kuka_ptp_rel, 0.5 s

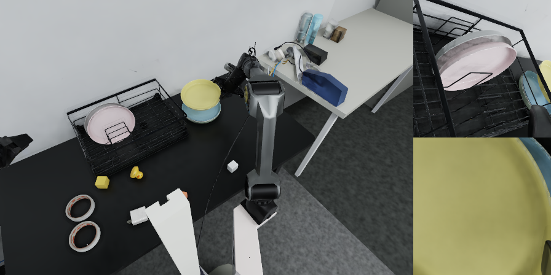R joints -33 120 -95 26 58 5, 434 -491 112, 40 19 -90, -69 -58 -43, 1. L joints 11 91 -76 -71 59 39, 425 190 325, 57 -72 -39, -33 -64 69, 23. Camera -146 18 802, 50 -36 -79, -59 -81 0

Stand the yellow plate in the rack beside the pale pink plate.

R: PTP_REL {A1 6.86, A2 -8.21, A3 -2.29, A4 -6.59, A5 -0.01, A6 -4.98}
R: GRIP(0.0)
L: GRIP(24.5)
